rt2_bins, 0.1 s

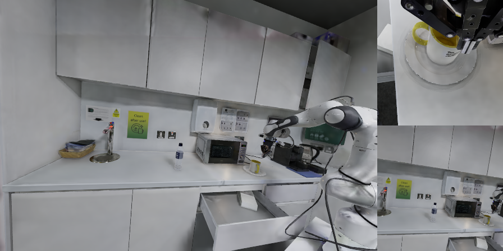R 533 -247 159, 16 -5 -99, 87 -47 17, 0. Camera -28 909 466, 86 -50 -10, -49 -86 11

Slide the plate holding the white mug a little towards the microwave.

0 124 124 121 129 132 126 255
